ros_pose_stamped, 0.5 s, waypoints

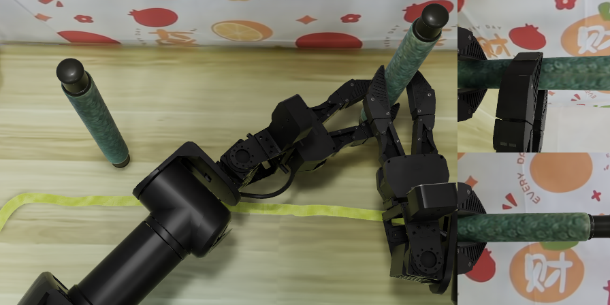R 501 -245 180, 100 -1 2, -1 -100 -1, 33. L 496 -244 101, 42 -89 -20, -91 -43 -1, 33. Camera 169 16 1021, 28 -3 -96, -10 -100 0
right_pose: {position: {x: 0.5014, y: -0.2446, z: 0.1801}, orientation: {x: -0.701, y: 0.009, z: -0.713, w: 0.002}}
right_gripper: {position: 0.0328}
left_pose: {position: {x: 0.4962, y: -0.2443, z: 0.1008}, orientation: {x: 0.652, y: -0.418, z: 0.536, w: 0.336}}
left_gripper: {position: 0.0335}

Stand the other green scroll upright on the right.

right_pose: {position: {x: 0.5014, y: -0.2442, z: 0.1798}, orientation: {x: -0.699, y: 0.007, z: -0.716, w: 0.002}}
right_gripper: {position: 0.0464}
left_pose: {position: {x: 0.4964, y: -0.2429, z: 0.1007}, orientation: {x: 0.651, y: -0.418, z: 0.538, w: 0.335}}
left_gripper: {position: 0.0466}
